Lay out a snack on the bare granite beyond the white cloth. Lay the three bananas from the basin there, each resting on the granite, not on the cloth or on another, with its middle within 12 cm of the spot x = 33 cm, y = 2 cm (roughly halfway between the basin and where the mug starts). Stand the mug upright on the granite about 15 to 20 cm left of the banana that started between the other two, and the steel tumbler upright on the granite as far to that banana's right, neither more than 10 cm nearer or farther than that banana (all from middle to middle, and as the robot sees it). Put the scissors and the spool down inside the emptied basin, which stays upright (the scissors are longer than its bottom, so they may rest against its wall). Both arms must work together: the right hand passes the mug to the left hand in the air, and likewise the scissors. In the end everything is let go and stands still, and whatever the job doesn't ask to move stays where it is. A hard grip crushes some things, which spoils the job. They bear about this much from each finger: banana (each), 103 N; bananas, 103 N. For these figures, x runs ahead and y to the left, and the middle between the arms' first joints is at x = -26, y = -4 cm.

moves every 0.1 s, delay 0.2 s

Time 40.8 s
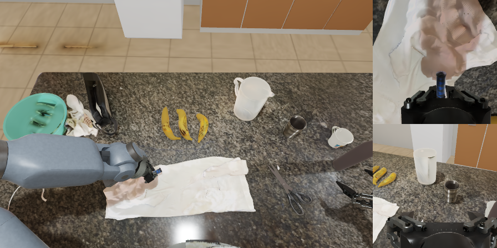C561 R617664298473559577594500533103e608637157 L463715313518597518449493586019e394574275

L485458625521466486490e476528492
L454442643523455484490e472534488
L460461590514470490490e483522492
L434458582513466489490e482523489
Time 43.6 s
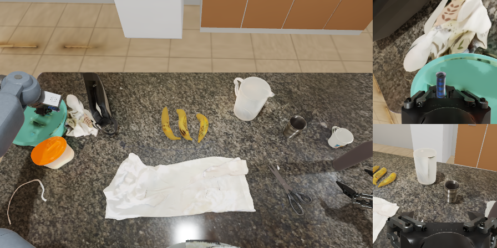C561 R617664298473559577594500533103e608637157 L348704378473591533487530406019e374615264

L497502500
hold
hold
hold
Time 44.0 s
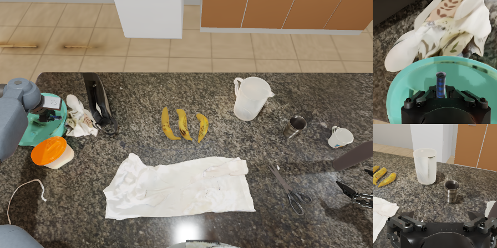C561 R617664298473559577594500533103e608637157 L346713375476593528498528404019e375620267

L501504501
L501509501
L501512500
L500512499
L499512499
L499512500e503496505
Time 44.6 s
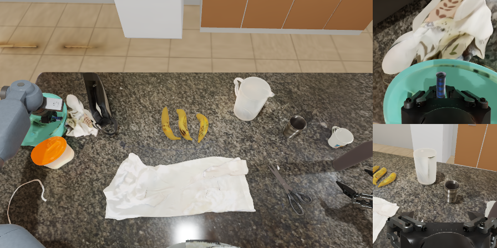C561 R617664298473559577594500533103e608637157 L346716375476593528498528404019e376621268

L500510500e503494505
L498506500
L499502500500500501516
L499501500500500501516
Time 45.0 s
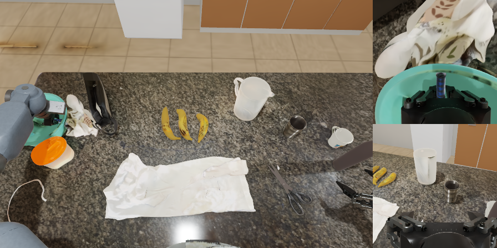C561 R617664298473559577594500533103e608637157 L346720375476593528498528404019e377620269

L500501500500501500513
hold
hold
hold
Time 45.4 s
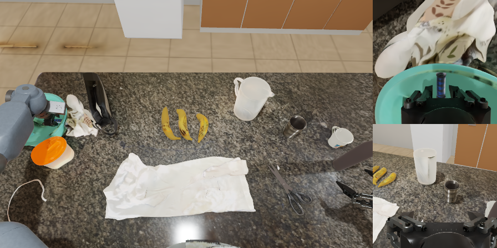C561 R617664298473559577594500533103e608637157 L346720375476593528498528404033e377620269

hold
L500494499
L500488499
L500484500
L500484501
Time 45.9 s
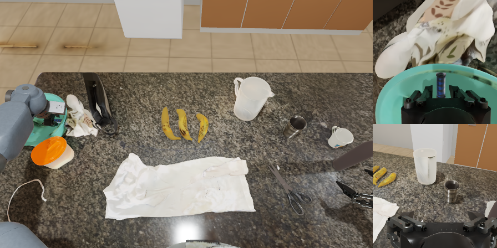C561 R617664298473559577594500533103e608637157 L346719375476593528497528404033e377620269

L500484501500500500540
L500483500500500500540
L500483500500500500540e498489498
L500483501501500500540e499489498
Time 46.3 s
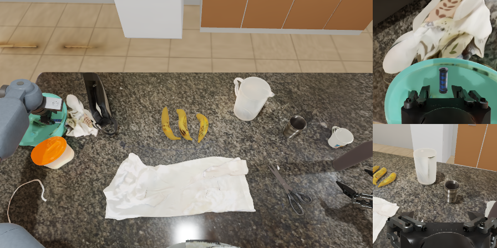C561 R617664298473559577594500533103e608637157 L346713375476593527497528404054e376617268

L500490501500500500528
L500497499500500500515
hold
hold
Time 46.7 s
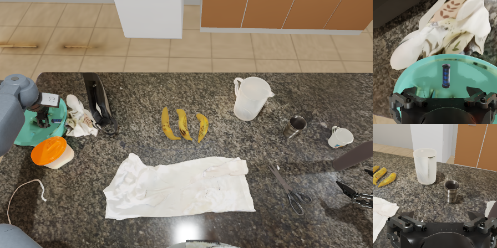C561 R617664298473559577594500533103e608637157 L346708375476593528497528404101e375614267

hold
hold
L504491498502498496500e496496493
L518471492505495486500e487488476
L536448484509493476500e479483456
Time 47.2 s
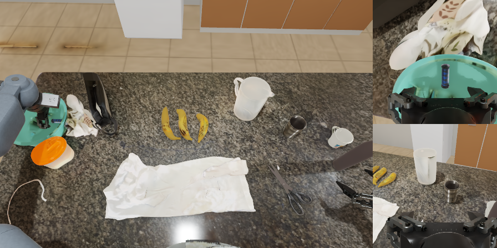C561 R617664298473559577594500533103e608637157 L346708375477593528498528404103e374614265

L550434479512494472500e476485443
L555437477511498473500e481493445
L543456483507501481500e489499464
L521481493503501493500e496500486
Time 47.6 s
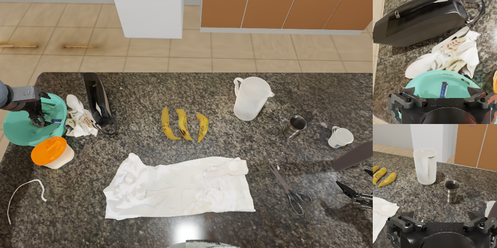C561 R617664298473559577594500533103e608637157 L361687368505592539519538409103e367609250

L507495500
L503500500
hold
hold
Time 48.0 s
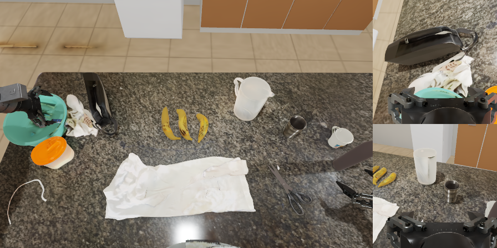C561 R617664298473559577594500533103e609636157 L369679365516589543523539411103e365609242

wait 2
R500500505e504499503
R499502518501499501500e514495510
R497506534502499501500e527490522
R496511548502499502500e537485532
R493517557e543481544
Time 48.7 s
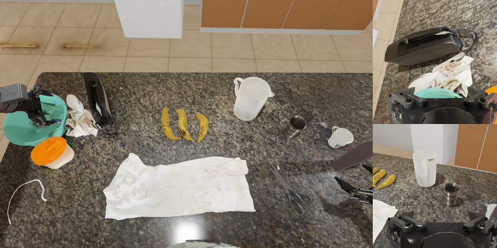C561 R617664303473557577594500533103e613635161 L369679365516589543522539411103e365609242

R493525562499501502500e545477554
R492532562497503502500e541476560
R493540558495504500500e536476565
R495544552494505498500e529476566
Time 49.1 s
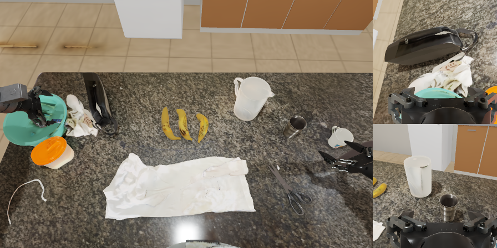C561 R614671328472555579595502532103e629627179 L369679365516589543522539411103e365609242

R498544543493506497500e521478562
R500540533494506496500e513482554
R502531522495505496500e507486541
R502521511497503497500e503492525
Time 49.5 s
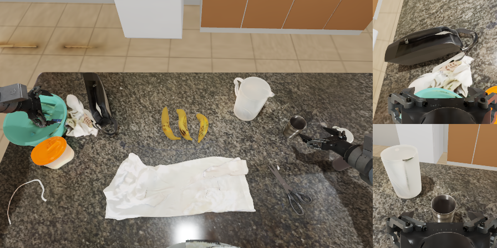C561 R612689350481562576597501524103e640618205 L369679365516589543522539411103e365609242

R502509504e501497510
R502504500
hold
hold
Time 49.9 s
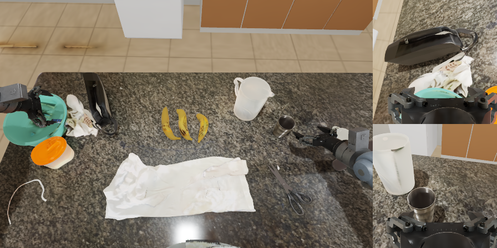C561 R612694353485565575598499521103e642615213 L369679365516589543522539411103e365609242

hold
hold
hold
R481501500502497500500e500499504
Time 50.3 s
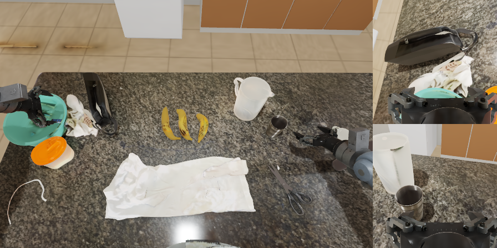C561 R612694353485565575598499521103e642615214 L369679365516589543522539411103e365609242

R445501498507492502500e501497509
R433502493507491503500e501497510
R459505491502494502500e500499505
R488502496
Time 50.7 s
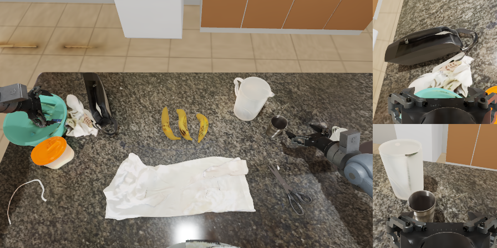C561 R601693354480559578596499526103e642614215 L369679365516589543522539411103e365609242

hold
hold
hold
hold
